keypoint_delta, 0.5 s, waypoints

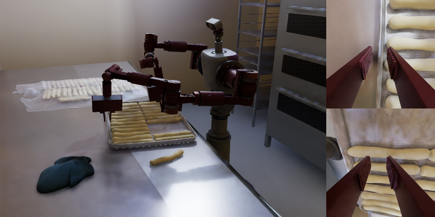R 9 690 1873, 16 99 2, -96 16 -22, 26. L -317 709 1768, -10 93 36, 98 3 20, 24. Base. Camera 777, 0 34 94, 100 0 0

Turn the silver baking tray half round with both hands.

R628522558443501560450486563 L499500499503500502494500500 B500500500
